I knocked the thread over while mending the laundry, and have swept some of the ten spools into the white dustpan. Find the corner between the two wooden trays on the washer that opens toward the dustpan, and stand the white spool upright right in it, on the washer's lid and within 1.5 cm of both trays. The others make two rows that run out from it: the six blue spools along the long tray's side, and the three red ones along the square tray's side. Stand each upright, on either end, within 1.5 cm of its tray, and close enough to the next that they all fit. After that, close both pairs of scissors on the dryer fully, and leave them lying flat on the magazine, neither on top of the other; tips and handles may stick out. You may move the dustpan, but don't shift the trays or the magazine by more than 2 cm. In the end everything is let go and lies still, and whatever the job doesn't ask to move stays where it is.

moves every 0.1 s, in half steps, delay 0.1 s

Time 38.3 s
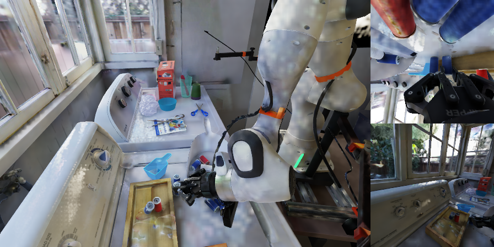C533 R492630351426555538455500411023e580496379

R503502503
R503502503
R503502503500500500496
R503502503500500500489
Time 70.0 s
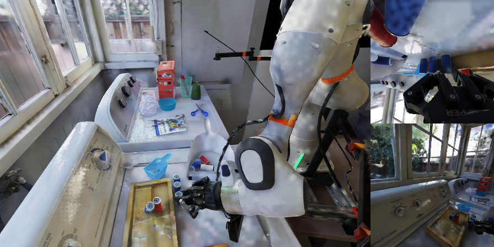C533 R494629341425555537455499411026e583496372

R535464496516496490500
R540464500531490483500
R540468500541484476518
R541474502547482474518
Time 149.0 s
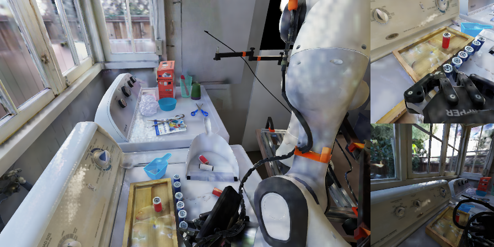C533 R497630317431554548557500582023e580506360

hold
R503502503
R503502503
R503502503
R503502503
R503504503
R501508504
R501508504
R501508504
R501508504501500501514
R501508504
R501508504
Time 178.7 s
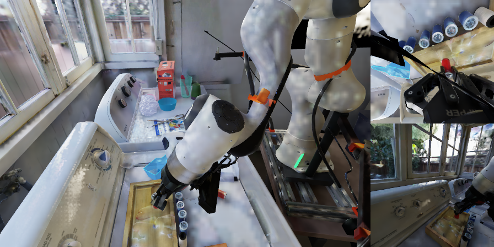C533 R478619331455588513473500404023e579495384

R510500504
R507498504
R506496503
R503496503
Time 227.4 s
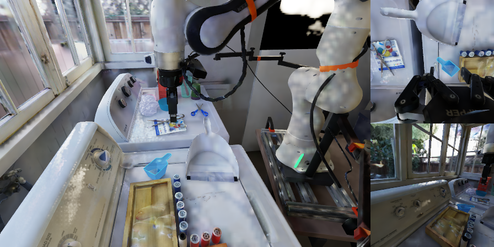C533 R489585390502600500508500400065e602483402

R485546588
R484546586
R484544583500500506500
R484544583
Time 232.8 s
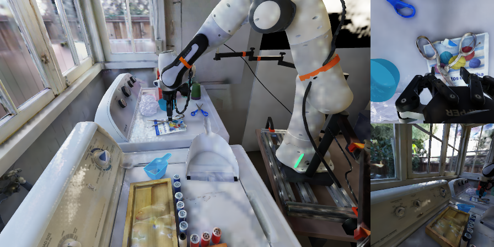C533 R480634469501600501502501400063e566503418

R494524497497504503500
R494522497497504503500
R493520496497504503500
R494518494
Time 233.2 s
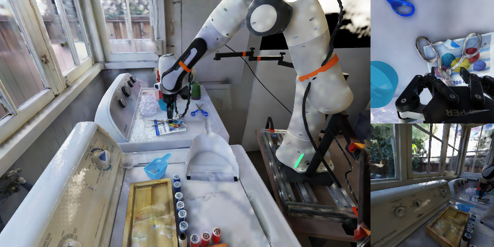C533 R480638469501600502501502400063e564505419

R493518493496504501500
R493516493496504501500
R493512493496504501500
R490508493496504504500
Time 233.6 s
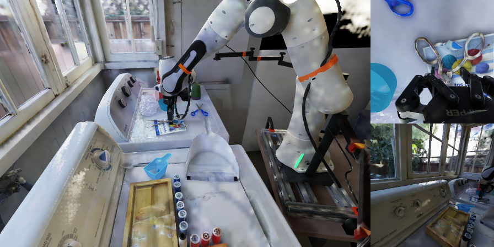C533 R481640469502600502501502400063e563506419

R490506493496504504500
R492506494
R493506493
R493506493
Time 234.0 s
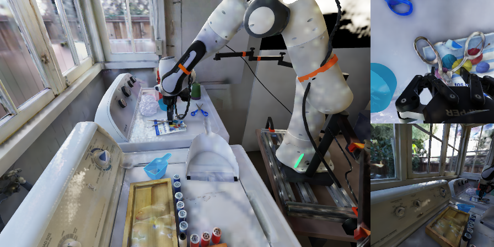C533 R480640469501600502500502400063e563506419

R494506494
R494504494
R494504494
R494504494
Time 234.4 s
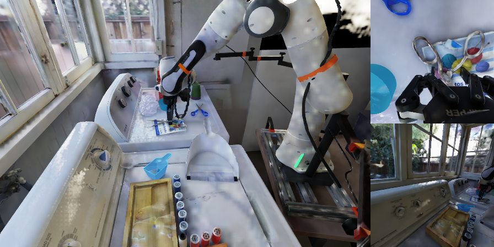C533 R480640469500600500499500400063e563506419

R494504494
R494504494
R494504494
R494504494
R494504494
R494504494
R494494494
R494484494
R494484494
R496486496
R497486497500500500460
R499486499500500500460
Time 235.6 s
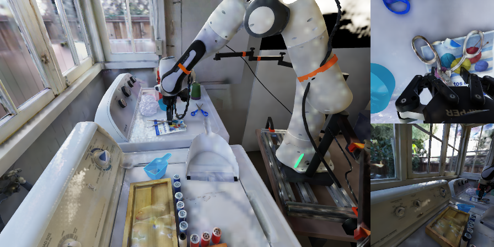C533 R480640469500600500499500400062e563506419

R499486499500500500460
R501490501499500499460
R503492503500500497460
R504494501500500497467
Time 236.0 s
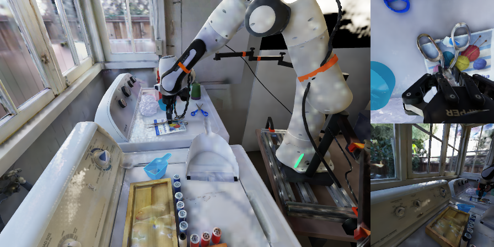C533 R479639468499600500500500400028e564506419

R506496503500500497477
R506496503500500497477
R506496503500500497477
R504496501
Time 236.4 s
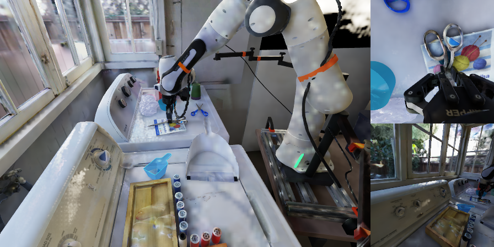C533 R479639468500600500499500400023e564506419

R503496500
R500496500
R500496500
hold
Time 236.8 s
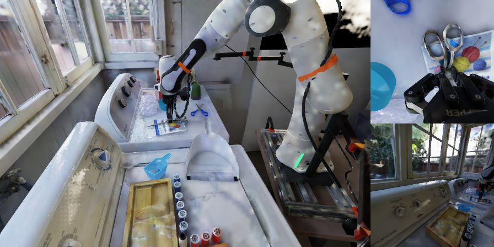C533 R480639469501600500500500400023e564506419

hold
hold
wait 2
R499498499500502500514
R499498499500500500510
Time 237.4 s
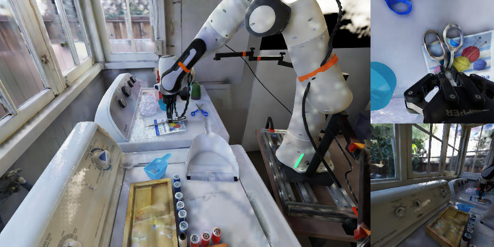C533 R480639469501600500500500400023e564506419

R500500497500500500510
hold
R501504499
R501504499
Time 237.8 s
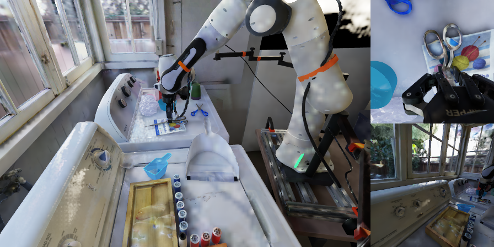C533 R479638469501600500500500400033e564505419

R501504499
R501504499
R501504499
R501504499
R501504499
R501494499
R500484500
R500462500
R500440500
R507428507499516501540
R514424511499532501540
R527434521500544500540
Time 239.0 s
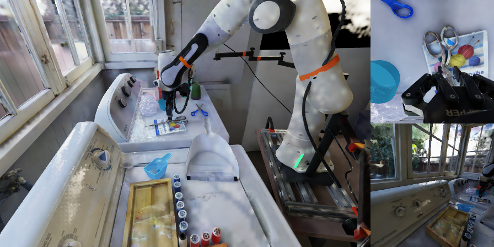C533 R480632469501600500496500400039e566503419

R537446526500550500531
R548460529500552500523
R555470530500552500514
R561476533499552501505
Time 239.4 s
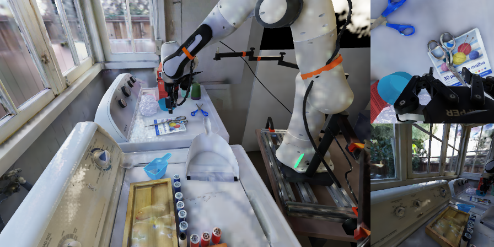C533 R484624474501600500471501404073e571499418

R562478535499552501500
R562480535499554501500
R560482536500554503500
R559484534499554504500
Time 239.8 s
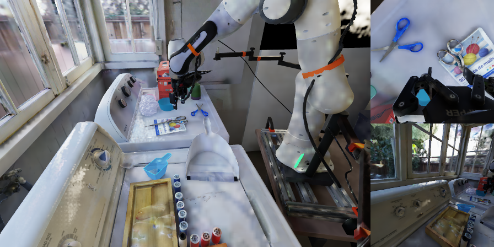C533 R493622481502600501446501416076e574497418

R559488534499552504500
R558492536499552504500
R556494537500554506500
R555498539500554506500
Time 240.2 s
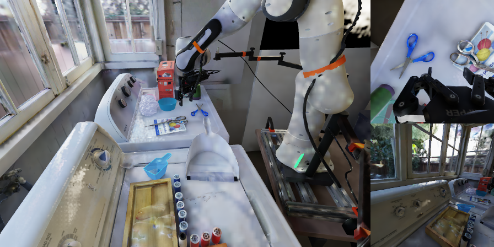C533 R503621488503600500425503433076e578495419

R552500539499554507500
R548504540500554508500
R546508541500554508500
R543512541503554509500
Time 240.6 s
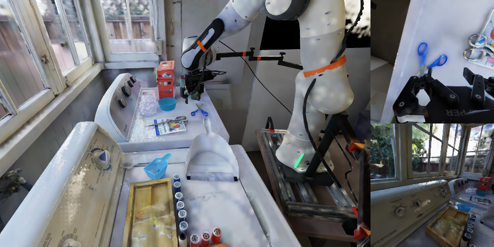C533 R512622494504600499410503456076e580494420

R539516540503552509500
R525512529503540509500
R518516524503536509500
R511518523503534509500
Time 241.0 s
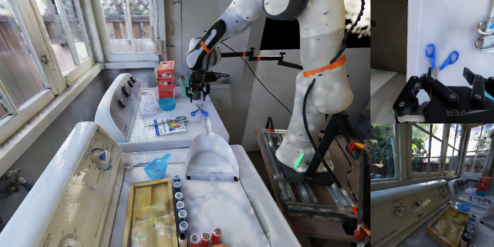C533 R519624499503600499402503479076e580494422

R510520524503532506500
R507520524503526506500
R503522523504522504500
R498524521504520504500
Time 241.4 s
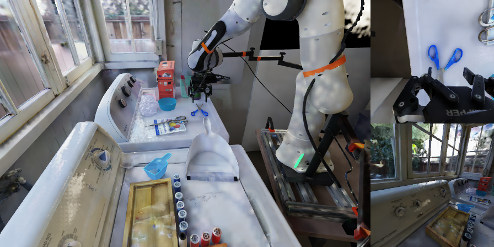C533 R522626500503600498400502493076e580494422

R497524520504518504500
R497526520503518506500
R497526520503518506500
R496520521506514506500
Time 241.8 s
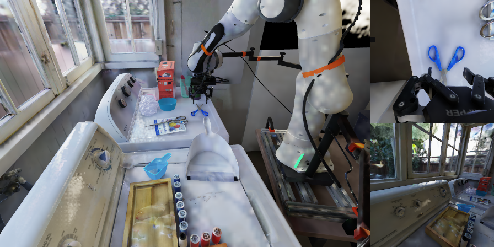C533 R523629500503600498400503502076e578495423

R494514520506510506500
R491508517504506504500
R491506514503504506500
R491504514503502506500
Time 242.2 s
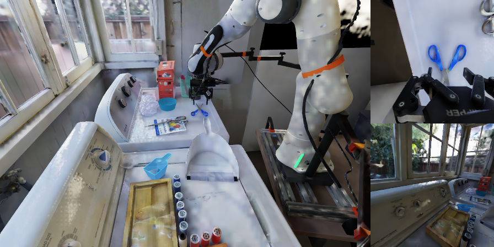C533 R524630501503600498400503506076e577496423

R491504514503502506500
R493504513
R496504510
R497504506
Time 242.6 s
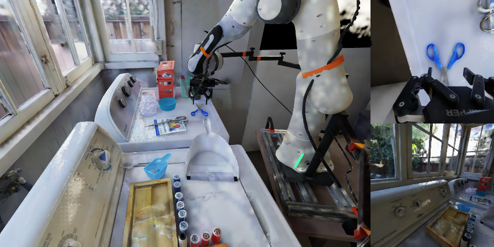C533 R523631502501600499400501508076e577496423

R497502503
hold
hold
hold
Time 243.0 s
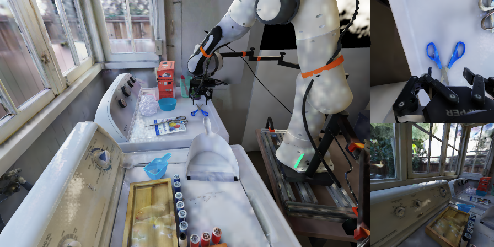C533 R523631503500600500400500507076e577496423

hold
hold
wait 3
R501520501500498500491
R503534503500498500491
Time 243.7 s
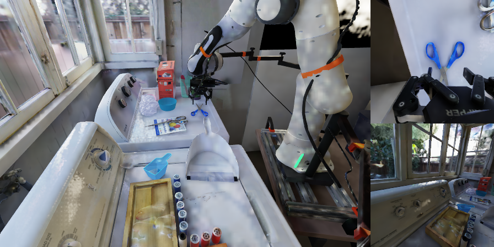C533 R523631503500600499400500507075e576497424

R503536506501498499493
R503540506
R500536506
R499532504
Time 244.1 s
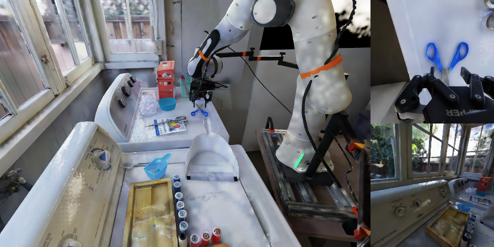C533 R523636503500600499400500506066e574499425

R499526504
R499522504
R499518504
R499516504
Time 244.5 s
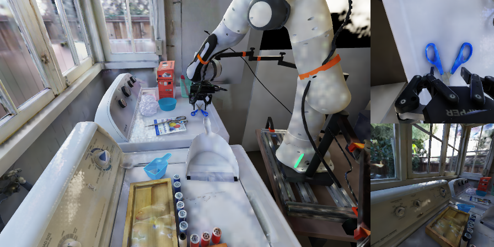C533 R523640503501600499400501506066e572501426

R499516504
R499514504
R497510503
R497506503
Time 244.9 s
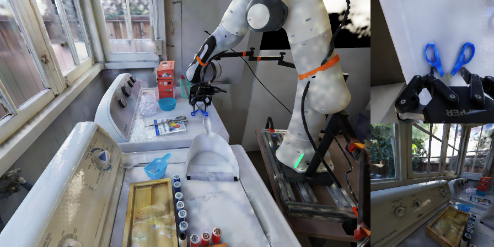C533 R523642503500600499400501506066e571502426

R497502503
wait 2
R500492503
R501482501
R500484500
R503486500
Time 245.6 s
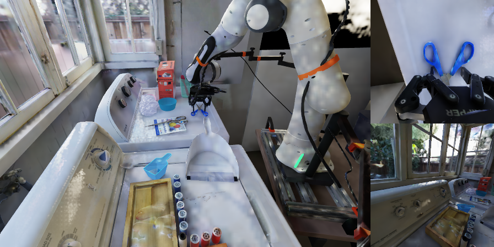C533 R522642504500600500400500506066e570502427

R506486497500500500460
R506488497499500499460
R507488496499500499460
R507488496499500499460
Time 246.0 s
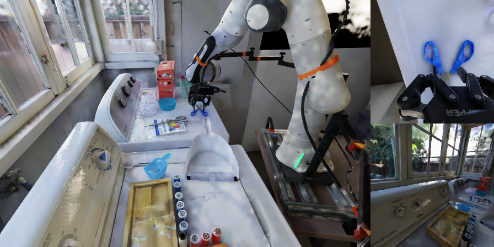C533 R522642504500600500400500506051e571502426

R507492493499500499460
R506494492499498499464
R507496490499498499472
R507496490499498499472
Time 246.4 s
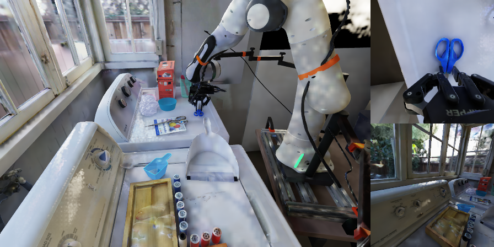C533 R522641505500600501400500506028e571502426

R506496492499500499472
R504496493
R503496497
hold
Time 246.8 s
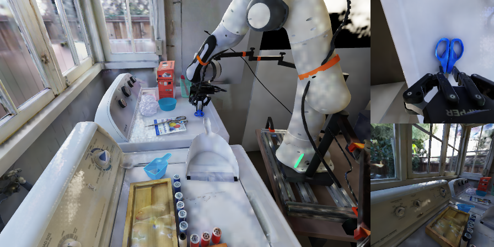C533 R523641503500600500400500505028e571501426

hold
R499492501
R499486501
R497470500
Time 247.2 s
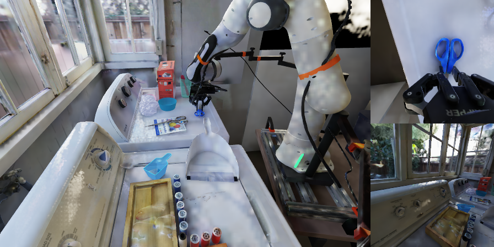C533 R523640503500600500400500505028e572501426

R497456500
R497464500
R497476497
R500490497
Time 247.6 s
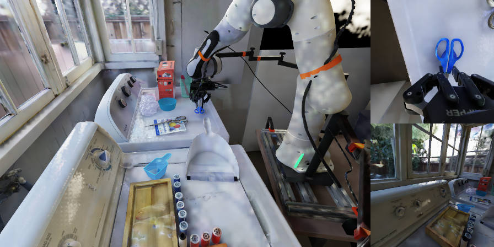C533 R523635504500600500400500505028e574499425

hold
hold
R499504501
R497502503
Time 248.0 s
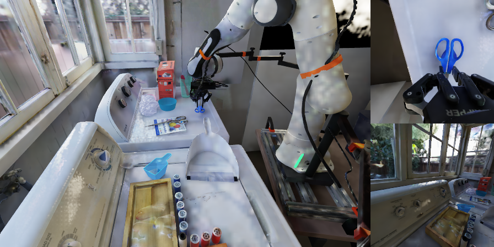C533 R523634503500600499400500505028e575498424

R497502503
R497502503
R497502503
R499502504
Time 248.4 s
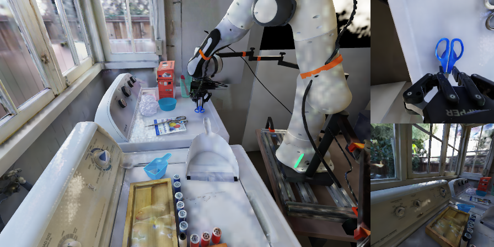C533 R523634503500600499400500506028e575498424

R499502504
R499502504
R489480491500516500490
R479460479500532500490
R465450456500542500490
R453446435499548501490
R448454422497548503490
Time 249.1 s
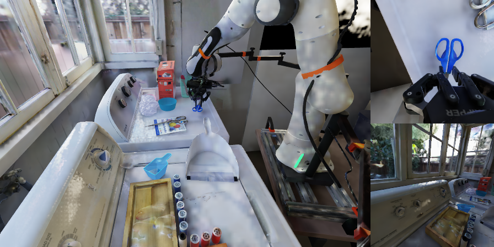C533 R520631501501600501402501521028e576497422

R450464415496548501490
R457476413496546501490
R458482415497546500490
R460488416497544500490
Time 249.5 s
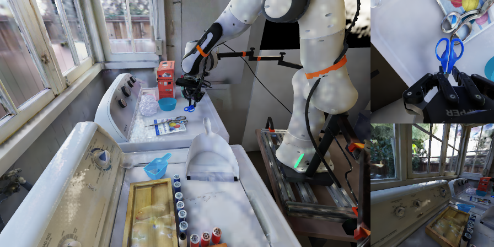C533 R510626489500600501410499544028e577494416

R458490415497544500490
R457494416496544501490
R457496416496544501490
R457500419496544501490
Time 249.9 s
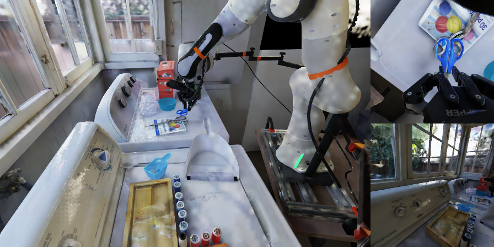C533 R502626477500600501422499563028e577494411

R457502419497544500490
R455510420497546500490
R451516422496546499490
R453526429496548499490
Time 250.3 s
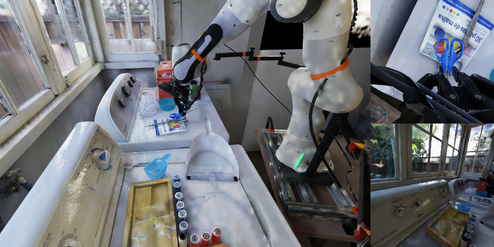C533 R495626465500600501438499579028e576494407

R454532439497546500490
R458532454497538500490
R465536467497534500490
R470536479497530500490
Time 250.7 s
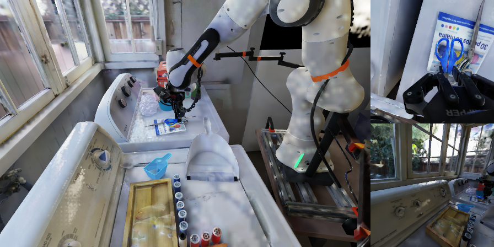C533 R490629455500600501457499590028e573496403

R475536486499526501490
R476534490499522501490
R477526491499516501490
R479524496499510504490
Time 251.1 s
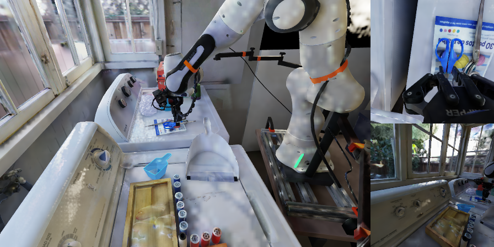C533 R489633453502600501468500595028e569499401

R480522497499506504490
R482524498
R482526498
R483526500
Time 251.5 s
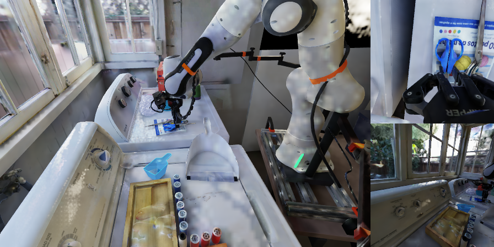C533 R489636452502600500471500596028e567500400

R482522501
R483516503
R483512503
R483508503
